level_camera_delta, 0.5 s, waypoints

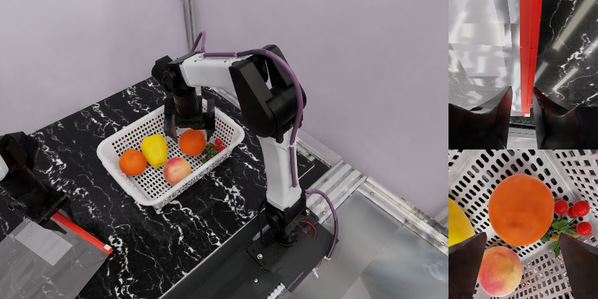R -97 622 568, 0 96 28, 100 -2 4, 87. L -386 646 304, 3 100 -3, 48 1 88, 25. Camera 698, 0 77 64, 100 0 0

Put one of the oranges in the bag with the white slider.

R496518507500500500501 L486402490546512475475
